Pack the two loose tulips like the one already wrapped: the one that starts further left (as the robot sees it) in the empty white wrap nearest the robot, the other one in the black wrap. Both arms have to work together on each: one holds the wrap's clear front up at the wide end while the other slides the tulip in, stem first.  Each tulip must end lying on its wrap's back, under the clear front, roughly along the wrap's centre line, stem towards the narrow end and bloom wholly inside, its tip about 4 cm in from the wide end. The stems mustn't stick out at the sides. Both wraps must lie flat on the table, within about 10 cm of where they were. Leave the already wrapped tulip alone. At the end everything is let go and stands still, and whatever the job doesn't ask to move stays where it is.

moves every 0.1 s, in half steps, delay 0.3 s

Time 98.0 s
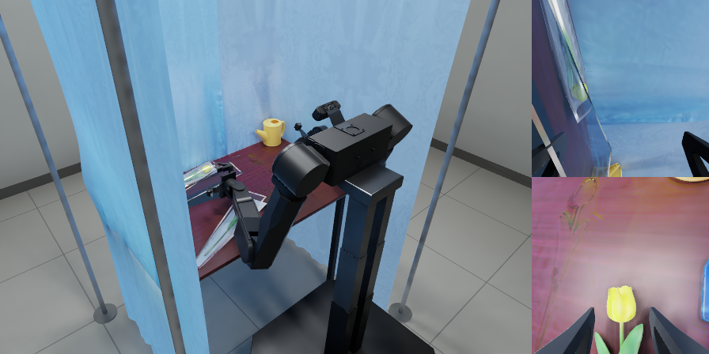C534 R533747661440577522559525576048e604730587 L447733597441497580501400498099e487734482

R511514493
R508512494
R504508495
R501504498
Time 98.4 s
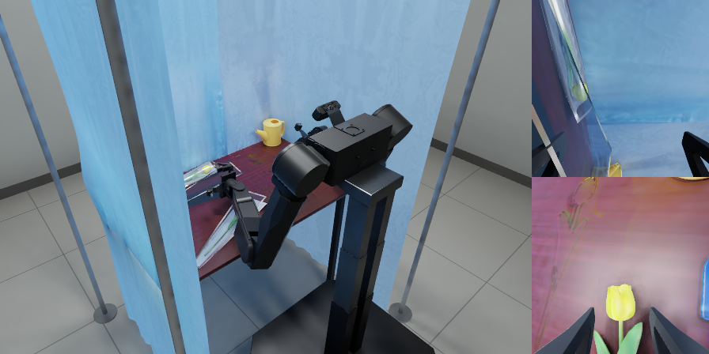C534 R533748661440577521559525576048e604730587 L447733597441497580501400498099e487734482

hold
hold
R489516501
R479528500
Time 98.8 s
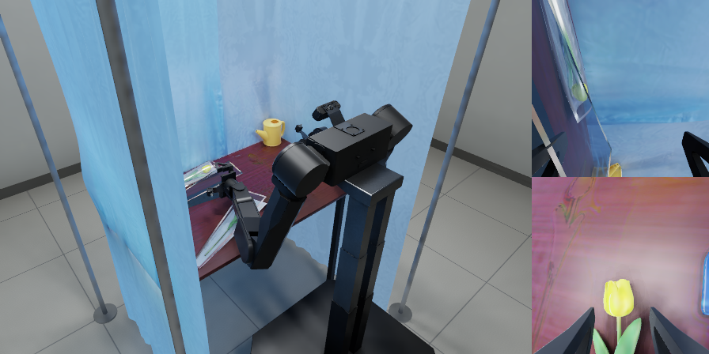C534 R534749660441578521560525576048e605730586 L447733597441497580501400498099e487734482

R477530496
R471524494
R471520497
R467514495
R466508497
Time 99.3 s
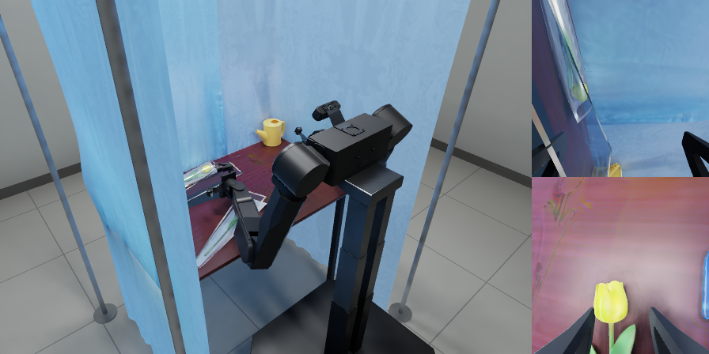C534 R534754662442578523561523576048e605730587 L447733597441497580501400498099e487734482

R467508493
R468512491
R468516491
R467520490
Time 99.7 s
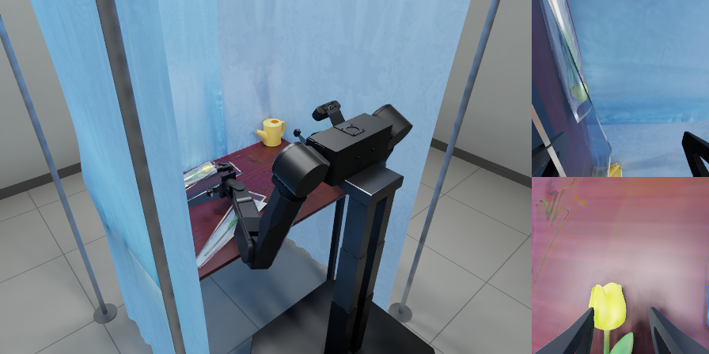C534 R532756663442578523561523576048e604730588 L447733597441497580501400498099e487734482

R469520487494496500500
R473518482494496500496
R477518480494496500500
R476506485
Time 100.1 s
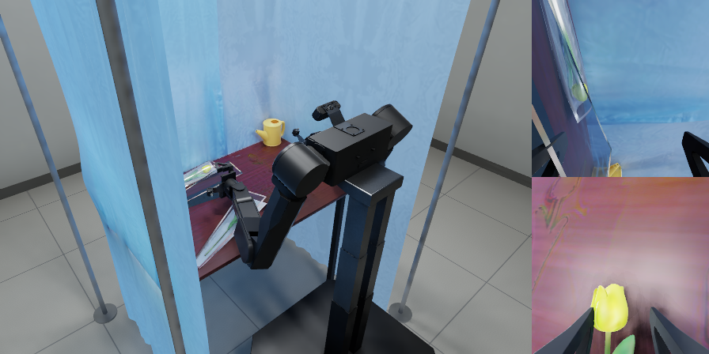C534 R530756664441577525561522576048e603729588 L447733597441497580501400498099e487734482

R479502487
R479502487
R482500490
R490498497499500502495
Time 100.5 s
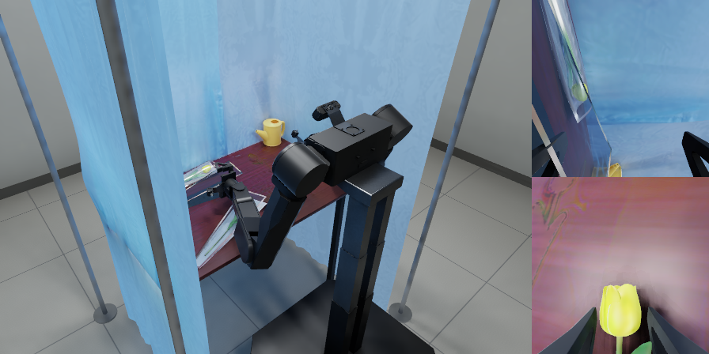C534 R530759663442578523561523576044e603729589 L447733597441497580501400498099e487734482

R496498499500500500495
R497498500500500500494
R497496500500500500494
R497496500500500500494
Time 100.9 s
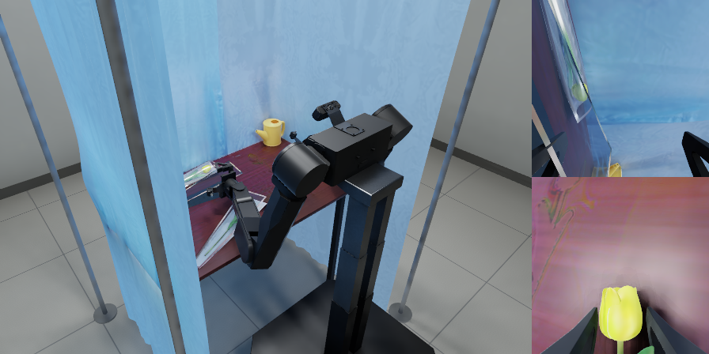C534 R528759662441578521560524576040e602730588 L447733597441497580501400498099e487734482

R496496502502500501494
R497496500502500501495
R499498502500500500495
R499498502500500500507
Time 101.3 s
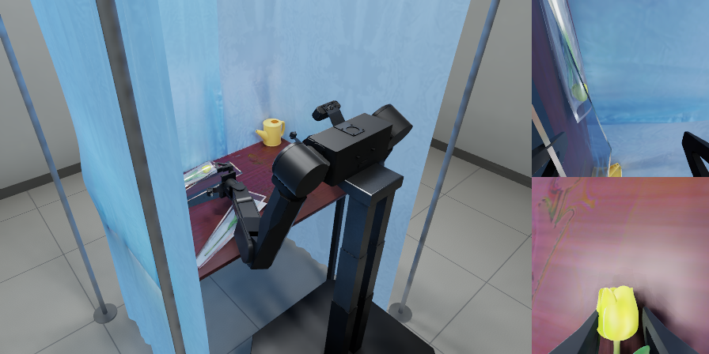C534 R528759662441578521560524576035e601730588 L447733597441497580501400498099e487734482

hold
hold
hold
hold
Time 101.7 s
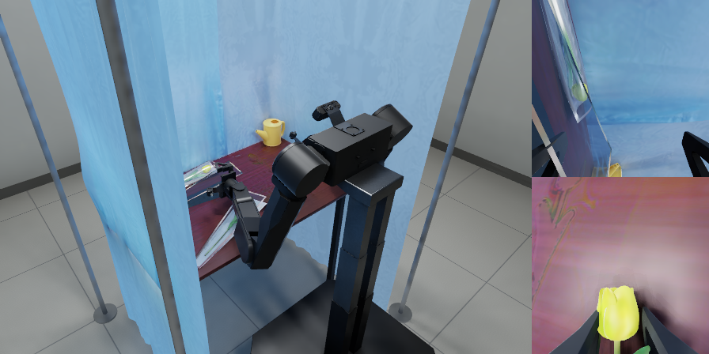C534 R527759662441578521560524576034e601730588 L447733597441497580501400498099e487734482

R503480497
R504464495
R503442497
R503436497502504504500
R502412504501518508500
R498390506500530513500
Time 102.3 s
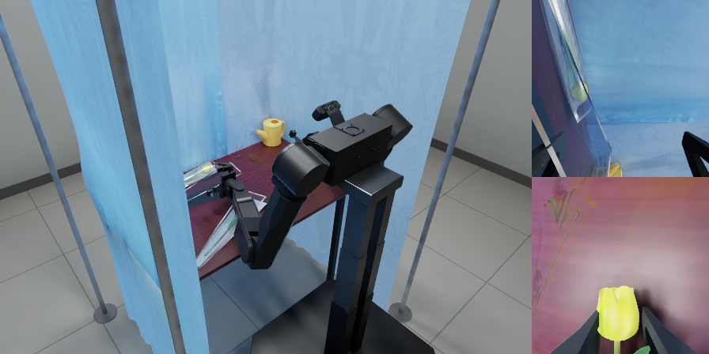C534 R528755660443580520560524577034e600730587 L447733597441497580501400498099e487734482

R492416506504518511500
R493456505508504507500e500498506
R509496505e516498506
R511506499
